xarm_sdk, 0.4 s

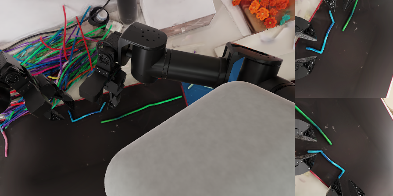R 300 134 46, -35 37 -86, 72 70 0, 29. L 313 259 44, -45 -20 -87, -39 92 -1, 37. Camera 151 35 868, 15 -5 -99, -32 -95 0
right.set_servo_cartesian([299.5, 133.6, 46.2, 179.7, -30.4, 134.3])
right.set_gripper_position(267)
left.set_servo_cartesian([313.1, 259.1, 43.7, -179.5, -29.5, -157.5])
left.set_gripper_position(340)

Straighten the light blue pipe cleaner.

right.set_servo_cartesian([305.5, 142.3, 39.8, 180.1, -30.0, 135.7])
right.set_gripper_position(273)
left.set_servo_cartesian([315.1, 263.7, 38.8, -179.6, -29.4, -160.5])
left.set_gripper_position(344)
